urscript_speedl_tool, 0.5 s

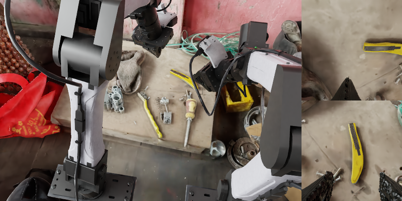R 145 615 443, -46 76 47, 72 1 69, 49. L 20 615 519, 22 98 1, 85 -19 -49, 0. Camera 701, 0 87 50, 100 0 0

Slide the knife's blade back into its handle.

halt
